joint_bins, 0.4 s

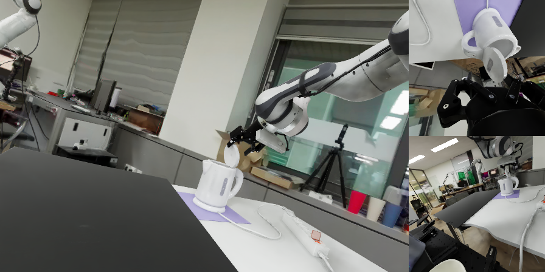R joints -34 52 27 -77 -6 161 -13, 862 -187 248, 63 9 -77, 4 99 14, 88. Camera 47 406 289, 88 -47 -2, -44 -85 30

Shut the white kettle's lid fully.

139 116 123 114 130 135 142 254
